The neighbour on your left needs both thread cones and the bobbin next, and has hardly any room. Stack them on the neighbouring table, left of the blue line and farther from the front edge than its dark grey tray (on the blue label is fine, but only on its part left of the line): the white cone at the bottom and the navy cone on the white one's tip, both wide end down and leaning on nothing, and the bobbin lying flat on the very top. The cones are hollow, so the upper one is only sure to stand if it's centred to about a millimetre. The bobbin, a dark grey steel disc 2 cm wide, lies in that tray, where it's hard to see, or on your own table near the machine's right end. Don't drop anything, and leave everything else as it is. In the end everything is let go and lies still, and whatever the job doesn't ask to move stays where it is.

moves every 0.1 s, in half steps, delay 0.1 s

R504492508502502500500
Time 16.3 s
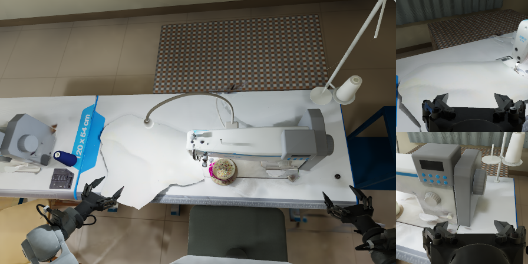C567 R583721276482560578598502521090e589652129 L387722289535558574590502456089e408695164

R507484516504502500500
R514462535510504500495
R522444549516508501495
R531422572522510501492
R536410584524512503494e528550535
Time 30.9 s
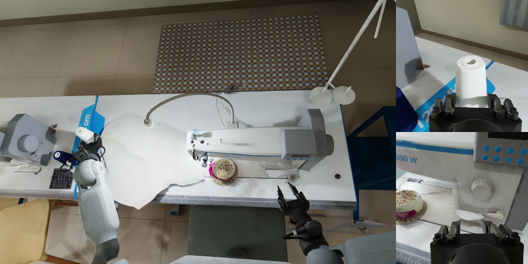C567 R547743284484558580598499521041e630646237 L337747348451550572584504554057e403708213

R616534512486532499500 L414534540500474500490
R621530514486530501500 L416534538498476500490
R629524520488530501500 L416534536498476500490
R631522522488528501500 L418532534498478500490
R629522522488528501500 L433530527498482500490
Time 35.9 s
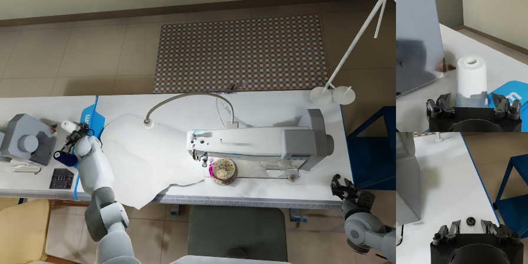C567 R603760292516576563596502473041e637634209 L306763363430549553562504578079e401694253

R502512506498500500495
R504512506498500500495
R502510506
R504510506
R504510506
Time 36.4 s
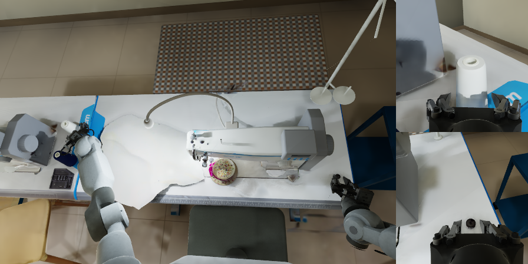C567 R604763294516577562596502473036e637635213 L306763363430549553562504578079e401694253

R504510508
R502512504
R500514500
R500512496
R500512496
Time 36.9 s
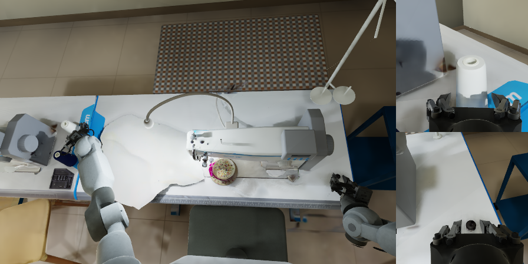C567 R604765296516577562596502473036e636636216 L306763363430549553562504578079e401694253

R500514496
R500512496
R500500500
R500500500500500500500
hold
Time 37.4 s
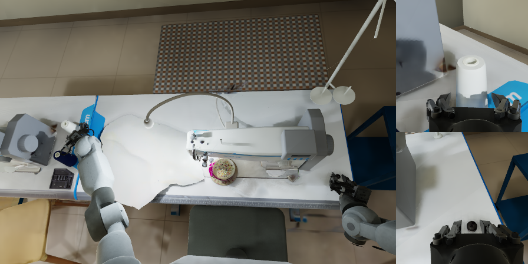C567 R604766297516576563596502473036e636636218 L306763363430549553562504578079e401694253

hold
R500502496500500500473
R500500496500500500473
R500500498500500500481
R500500498500500500492
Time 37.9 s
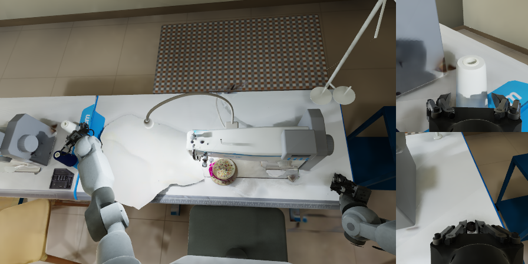C567 R604766297516576563596502473018e636636217 L306763363430549553562504578079e402695252

R500500498500500500492
R500500498500500500492
R498494496 L510498494
R498486494 L517498487
R487474485500496500490 L537492472
R475466481500492500490 L550486460
R449462470500484500490 L568480451
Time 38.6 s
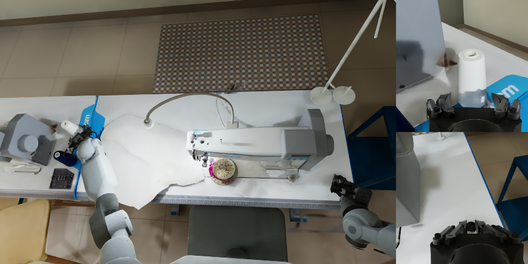C567 R601762294513576563597502477018e637635212 L313764357431550552562505578079e405701243

R434462463500478500490 L575474443
R408472454500470500490 L573468431502504500500
R394478453500464500490 L570464421502508500500
R380490452498462502490 L553460406504514502500
R378494460498464502490 L547460402504518500500
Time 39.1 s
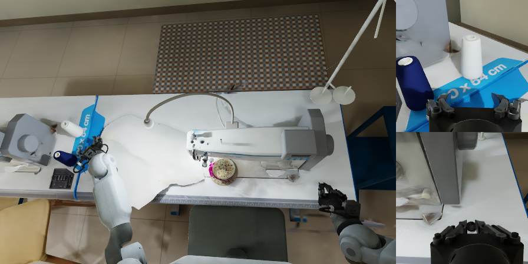C567 R578755284496576565600502504018e637634209 L331759338434550556567504575079e412711217

R367496474498464500490 L515464403502518500500
R361498483498466500490 L492466414504518500500
R354500491498468502490 L452474424502518502500
R352500497498468502490 L429482435502516502500e430448425
R348498501500468502490 L420488446500512502500e428448447
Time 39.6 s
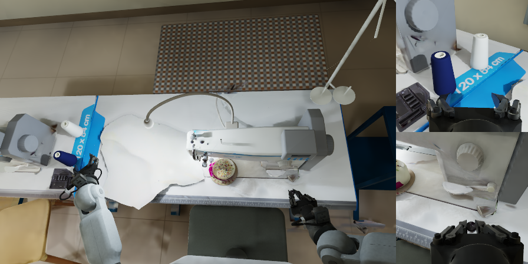C567 R548755280480577561595501530018e632641230 L327753318445548568578501563079e407707192

R348498501500468502490 L428500453498512500500
R348498499500468502490 L449502470500508500500
R350496503500470502490 L461500476500504500500
R352498503502470500490 L486500491
R352498505502470500490 L490496496
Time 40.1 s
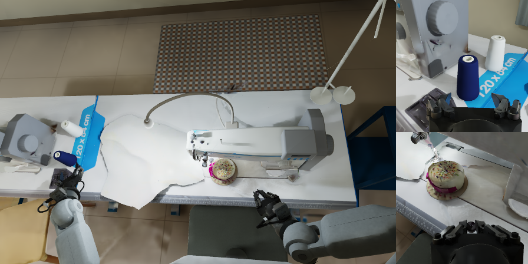C567 R517755281467577554586502550018e618652255 L316753311450549571582501557079e397700185

R358502505500474502490e408550572
R365504512502478502490e411548560 Le486488495
R375512516502486502490 Le484486495
R379516518502490502490
R387520521502492502490
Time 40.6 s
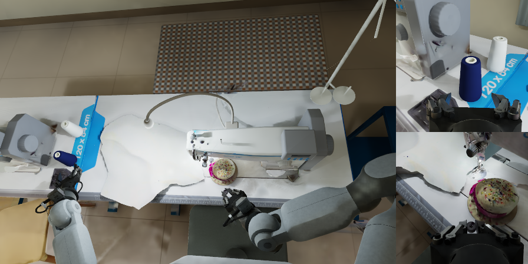C567 R486757283458577548576502564018e596663271 L315752311450549571582501557079e395698184

R393522523500494500490
R411518520
R421512518
R447510510 Le486488495
R466506508502498500490e480524495 Le486488495
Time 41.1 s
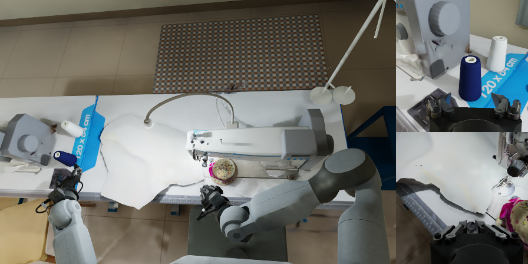C567 R465762288456577547574502567018e578670277 L315752311450549571582501557079e395698184

R484502503e496516492
R494502502
hold
R498498504
R498498502
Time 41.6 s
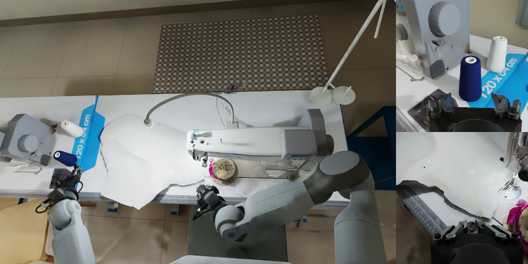C567 R463763288456577547574501567018e576673277 L315752311450549571582501557079e393697183

R498498502
hold
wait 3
R500506500
R500510500
R500510498
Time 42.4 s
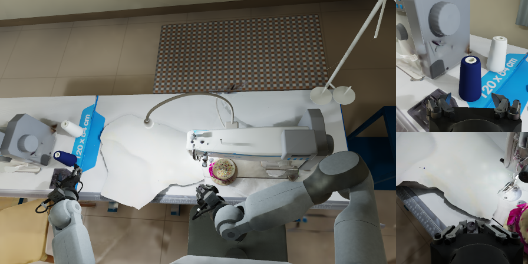C567 R462764289456577547574501567018e575674276 L315752311450549571582501557079e393696183

R500510496
R500510498e509514488
R500512498e511516486
R502512498
R504510498
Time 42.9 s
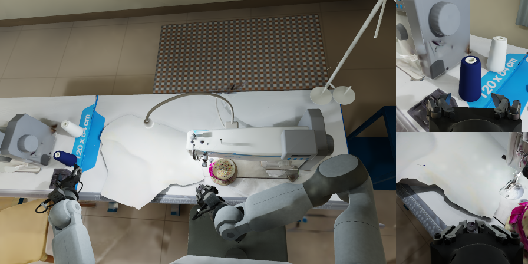C567 R462766288456577547574501567018e576676275 L315752311450549571582501557079e393696183

R502508500
R502510500
R502510500
R504508498498500500515e511512488
R500500500500500500515
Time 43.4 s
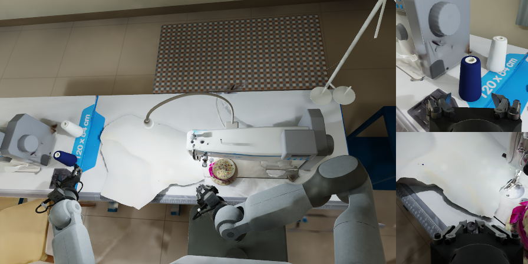C567 R461766289455576547574501568019e576677274 L315752311450549571582501557079e393696183

R500500500500500500513
hold
hold
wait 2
R502492498 L494506508
R504486496 L489510516
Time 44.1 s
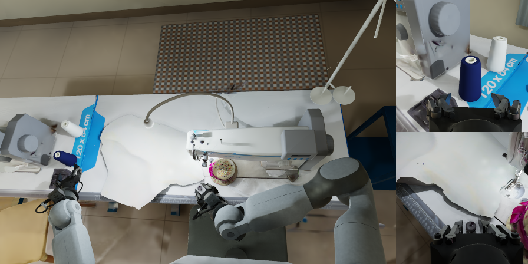C567 R462766288456576547574501568032e577678273 L315753311450549571582501557079e393696184

R514466491502498502500 L478522533
R527450489504496506500 L470530545
R549430486511492513500 L466536548
R569420485517488519500 L466538546
R591414480519482523500 L472534539
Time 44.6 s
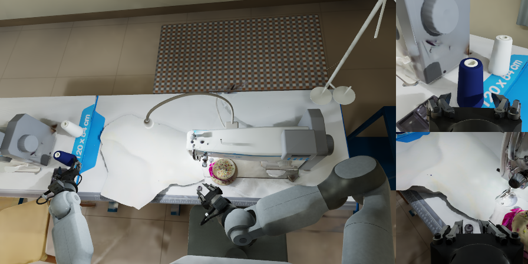C567 R467752285445567549568502573032e591670269 L308759322450548572582501557079e389697196

R605410483523482527500 L477528531
R607418489521484525500e649414399 L485518517
R601434491517488521500e627420390 L492510510
R576452502513494513500 L496506504498500500460
R554472503508498506500 L500502504500500500460
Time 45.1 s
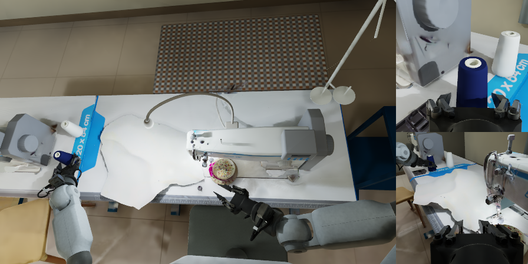C567 R487733281425545549555502584032e619653254 L305763326450549571582501557070e387697204

R524484501504500504500 L500500502500500500470
R512496501 L500502500500500500489
L500502500500500500491
L502502500500500500491
L502502500500500500490
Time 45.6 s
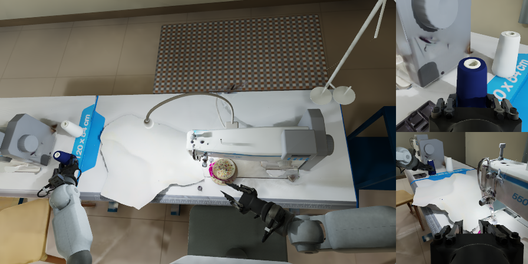C567 R490730281424542549555501584032e623650248 L304763327449549571582501557050e387697204

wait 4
L500492500
L500484500
L500462500
L498442502
L495418512
L495406516
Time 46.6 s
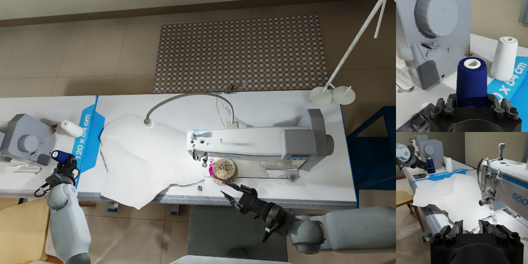C567 R490730281424542549555501584032e624649248 L305755326450550570582501558050e386696202

L496402532502506502490
L500404546502508502490
L501412566502510502490
L502420578502512500490
L502442586500514500490e455454560
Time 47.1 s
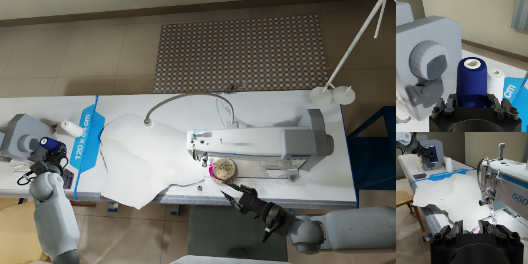C567 R490730281424542549555501584032e624649248 L306735338455550574586501551050e380690208

L500458588500514500490e459452566
L500482584500512500490
L500494580500510500490
L499506566500508500490
L495506554
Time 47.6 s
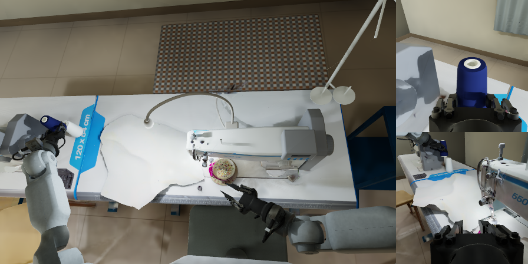C567 R490730281424542549555501584032e624649248 L308731359464550578591501542050e375683223

L492508534500502502490
L499504524e495486524
L496500510e494486510
L492494502
L492492500
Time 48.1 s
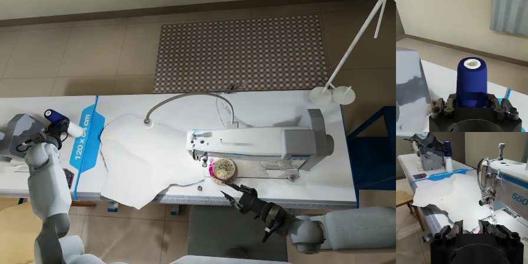C567 R490730281424542549555501584032e624649248 L308733364464551578591501541050e375681230

L494492502
L494492502
L496490502
L496492500
L498496500
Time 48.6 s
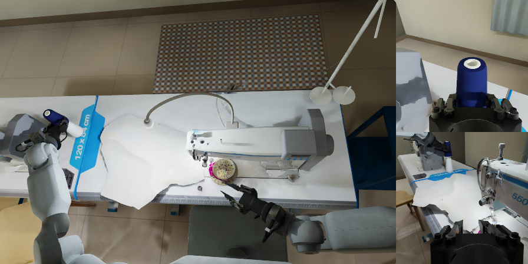C567 R490730281424542549555501584032e624649248 L307733364464550579591501541050e374680230

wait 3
L500502500
L500506500
L500512500
L502514500
L504514502
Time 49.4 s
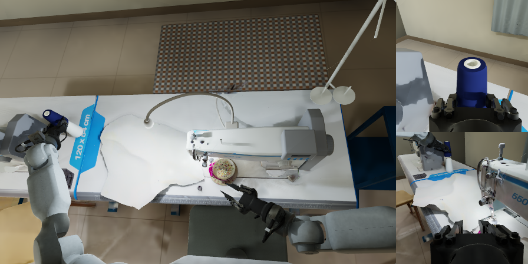C567 R490730281424542549555501584032e624649248 L306734364464550579591502541050e375680230

L504510502
L504508502
L502508500e494492502
L502508500e494490502
L498506500
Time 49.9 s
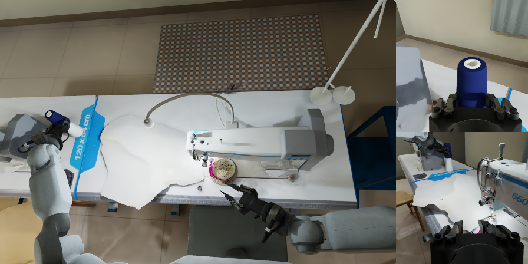C567 R490730281424542549555501584032e624649248 L307735364464550579591501541050e375680231

L500506500
L500506498
L500504498
L500504498
L500506498
L500504498
L500504498
L500504498
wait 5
L500502498498500498524
L500502498498500498524
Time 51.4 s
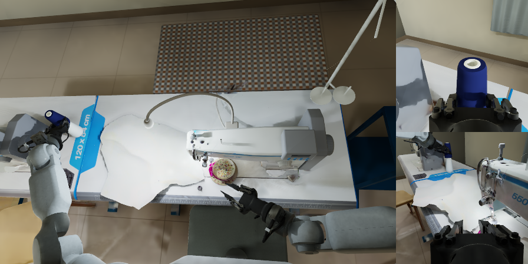C567 R490730281424542549555501584032e624649248 L307736364464551578591501541053e374680231

L502496502502500500519
L502490506502502500505
L506492496
L507494486
L514494465
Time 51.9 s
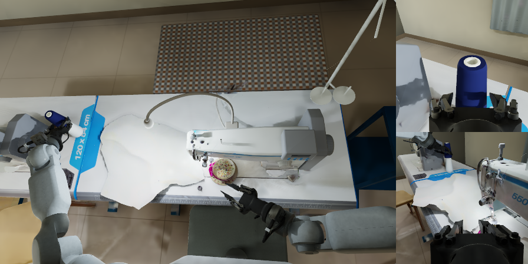C567 R490730281424542549555501584032e624649248 L307736363465551578591501541072e374680228

L522492449
L537490434
L548490426500504502500
L568494427498510502500e483476399
L581496432496514500500e484468405
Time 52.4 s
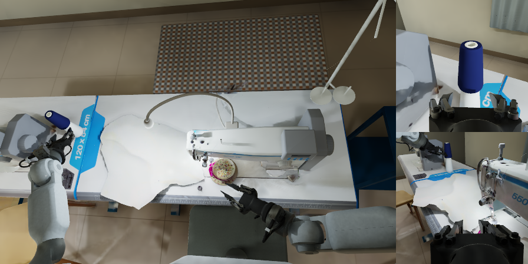C567 R490730281424542549555501584032e624649248 L316736345466552578592501540072e371679208

L603502437492522502494
L615508437490526502494
L623512440490528500491
L625510442490528500494
L625510442490528500492
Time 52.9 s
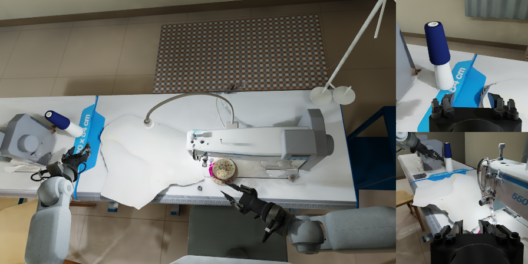C567 R490730281424542549555501584032e624649248 L343738330482558579598504520063e370672189

L625510442490528498494e496458448
L625512440490528498492e494454456
L625512440490528500494
L625512440490528500492
L627512438490528500494
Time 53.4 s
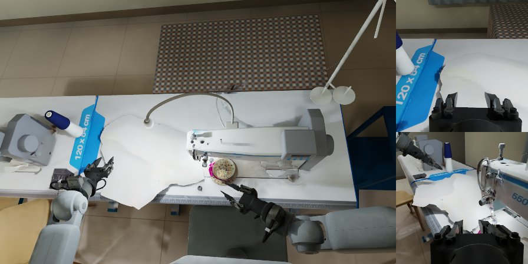C567 R490730281424542549555501584032e624649248 L372742314501566576600504496053e370663177

L625512440490528500492e491456482
L627512438488526499494e486452491
L625514442490526500493
L627516442490526498500
L621520450492522500500
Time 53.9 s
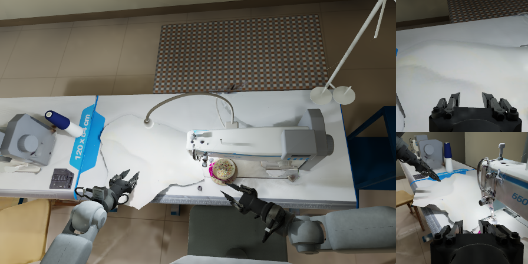C567 R490730281424542549555501584032e624649248 L402746300517572567596502473042e368656175

L620522456494518500500
L622528460496516498500e480494541
L620530466498514500500e477502553
L618530466498512500500
L620530468498512498500
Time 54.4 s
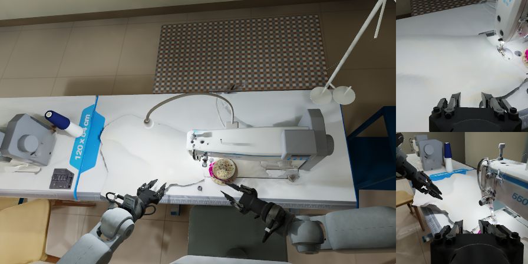C567 R490730281424542549555501584032e624649248 L429753290524574562592503462042e366658182

L620530470498512498500
L618530470498512498500e525574525
L605524473498510498500e525566523
L589520478498508500500
L561512485
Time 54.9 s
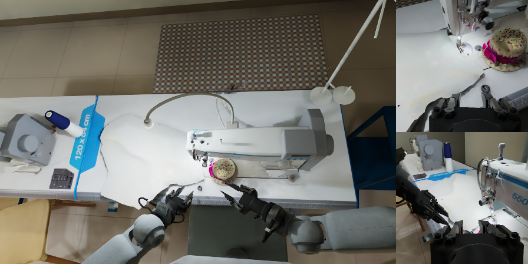C567 R490730281424542549555501584032e624649248 L455761283528576559589502454042e370671188

L540506492500504498500
L516502497e495502520
L506502500e491496518
hold
hold
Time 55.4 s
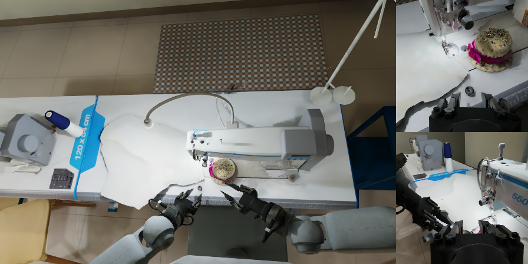C567 R490730281424542549555501584032e624649248 L460762282530576558588502452042e372676190

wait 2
L502502504
L504504506
L504506506
L502506504e489496527
L502508504500500500493e486492533
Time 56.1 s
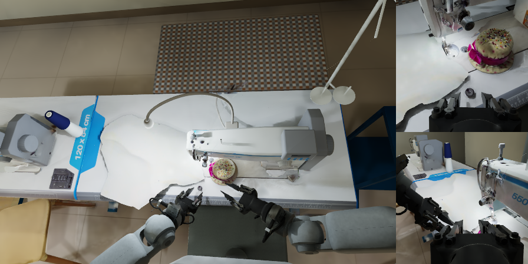C567 R490730281424542549555501584032e624649248 L461763283530575558588501453042e372677191

L502508506500500502493
L504508506500500500495
L502506506e495498520
L502506506e493496524
L502508506
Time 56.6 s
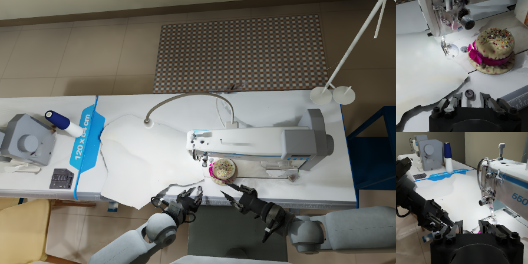C567 R490730281424542549555501584032e624649248 L461764285530575559588502453035e371677196

L504508506
L502506506
L502506506498500500495e495498522
L504508506498500500495e495498526
L502508508
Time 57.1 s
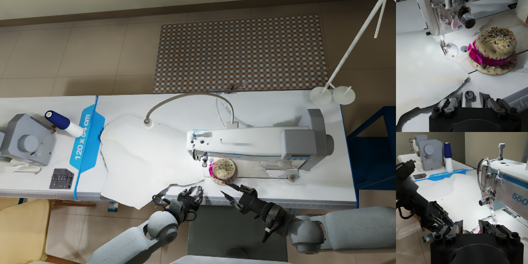C567 R490730281424542549555501584032e624649248 L462766287530576558588501453032e371677200

L502506504
L500508502
L500508500e495496516
L500510498e495494518
L498510500
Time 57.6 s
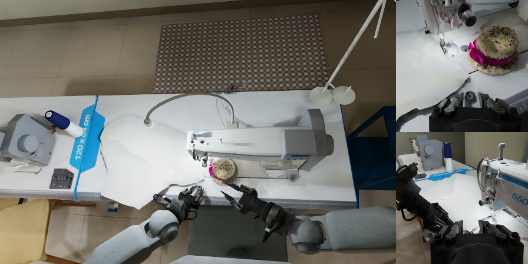C567 R490730281424542549555501584032e624649248 L462768287530576558588501453031e370678202

L500512500
L500512500
L500512500
L500500500
L500500500500500500500
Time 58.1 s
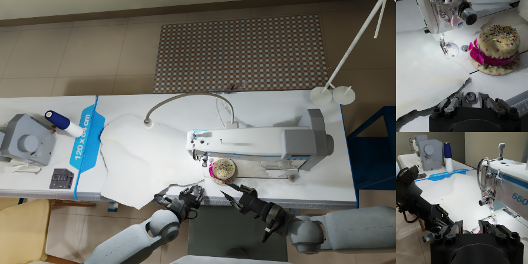C567 R490730281424542549555501584032e624649248 L462769288530575559588501453031e371678203

hold
hold
L500500498500500500478
L500500498500500500478
L500500498500500500484
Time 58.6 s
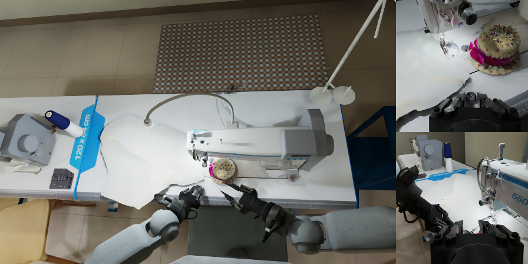C567 R490730281424542549555501584032e624649248 L462769288530575559588501453018e370678203

L500500500500500500491
L500500500500500500491
L500500500500500500491
L500492500
L498484500
L488466503
L478454505500496500490
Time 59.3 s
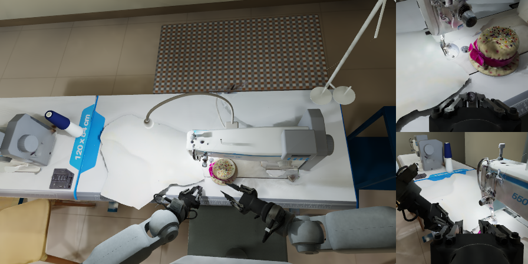C567 R490730281424542549555501584032e624649248 L461766288530575559588501453018e368674204

L455442516502492500490
L439436521500488500490e459418518
L410436534502484502490e455392526
L398440539502482500490
L384446543502478502490
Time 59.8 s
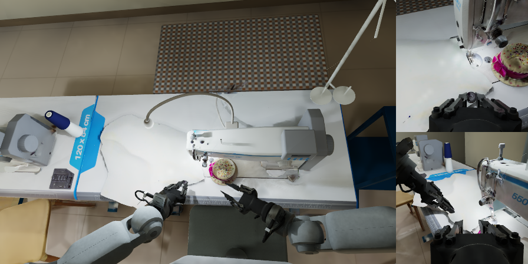C567 R490730281424542549555501584032e624649248 L443752293523575562594500465018e361651210

L380448544502478502490
L380450542500478502490
L378450544500480502490
L378452546500480504490e537344566
L372452546500476504490e537378532
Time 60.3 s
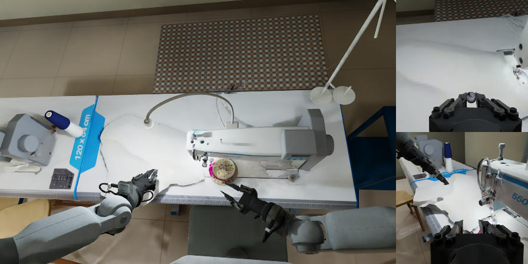C567 R490730281424542549555501584032e624649248 L414739304510575565599500485018e360612225

L375450552502476502490
L375450556502474502490
L375450562502472502490
L377452562502472502490
L379452564502472502490
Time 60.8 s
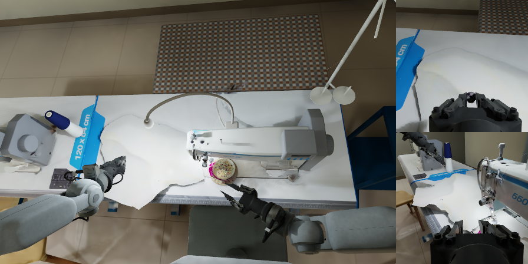C567 R490730281424542549555501584032e624649248 L384728316494576565600500509018e365595227

L379450566502472502490
L379448570502472502490
L379448568502472502490
L379448568504472502490
L377450566502472502490e484534499
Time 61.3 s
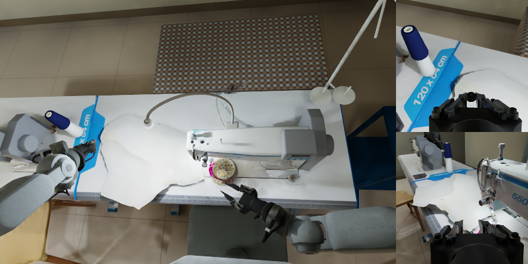C567 R490730281424542549555501584032e624649248 L356716332478575562595501533018e365595226

L381456564502472500490e482544507
L383456566504472500490
L389470563502472502490
L393480561502474502490
L403496557502478500490
